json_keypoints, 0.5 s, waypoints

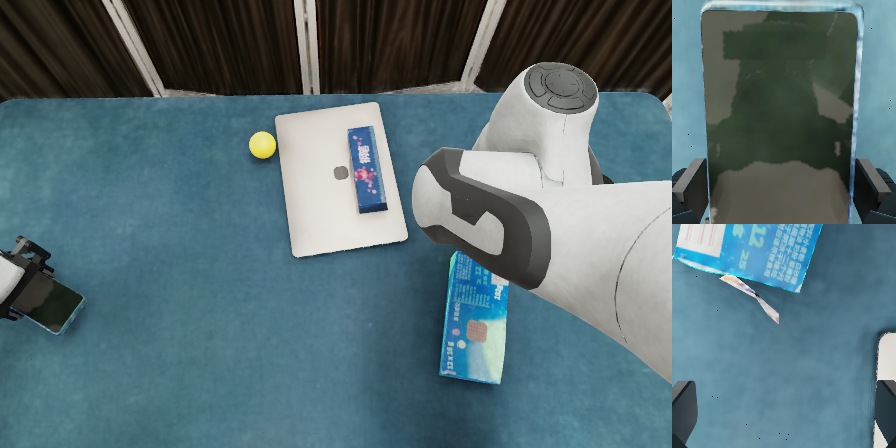R 498 -215 142, 5 1 -100, -21 98 0, 85. L 317 483 66, 0 0 -100, -92 39 0, 69. Camera 160 -38 866, 37 4 -93, 9 -100 -1
{"right": {"points": [491.6, -216.8, 262.0, 509.0, -266.3, 142.0, 486.9, -163.7, 142.4]}, "left": {"points": [316.7, 484.0, 185.9, 275.7, 500.5, 65.9, 357.4, 466.3, 65.9]}}

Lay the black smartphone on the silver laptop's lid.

{"right": {"points": [477.4, -245.2, 266.6, 493.3, -295.2, 146.6, 471.2, -192.6, 146.8]}, "left": {"points": [315.9, 483.3, 198.7, 292.8, 492.2, 78.8, 337.6, 473.6, 78.7]}}
